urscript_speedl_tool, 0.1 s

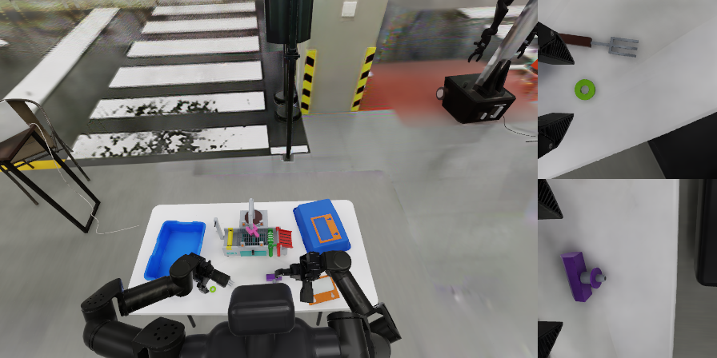R 49 1216 412, -44 89 12, -90 -44 -5, 98. L -295 1230 389, 0 100 0, -42 0 -91, 53. Camera 1304, -2 77 64, 100 2 0

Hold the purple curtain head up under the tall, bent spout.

speedl(in_tool([0.032, 0.052, 0.069, 0.84, -1.01, -0.36]), a=5) # right
rq_move(12) # right
speedl(in_tool([0.000, 0.000, 0.000, 0.00, 0.00, 0.00]), a=5) # left
rq_move(124) # left
